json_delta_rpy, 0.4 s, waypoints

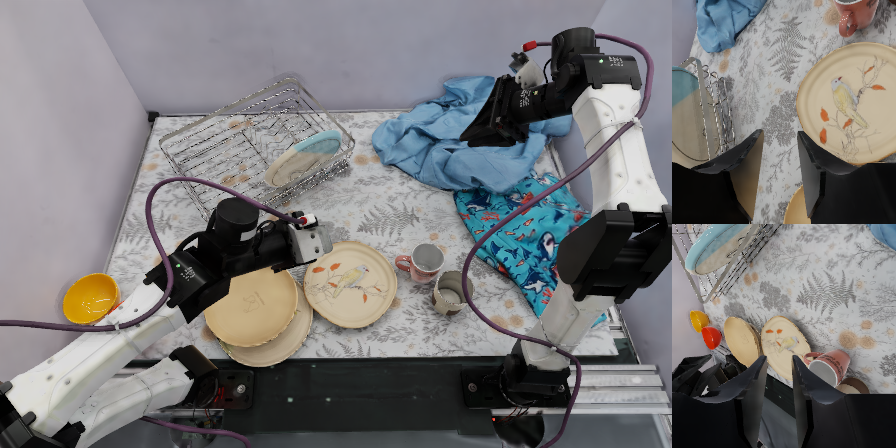R 402 -218 282, 42 61 -68, -1 -74 -67, 21. L 229 83 213, 49 -75 -44, -84 -27 -47, 30. Camera -128 22 849, 52 2 -86, 0 -100 -2

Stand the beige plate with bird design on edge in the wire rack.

{"right": {"position": {"x": -0.1, "y": 0.0, "z": 0.1}}, "left": {"position": {"x": -116.3, "y": -58.6, "z": -107.3}, "rotation": {"roll": 14.9, "pitch": -16.8, "yaw": -4.6}}}
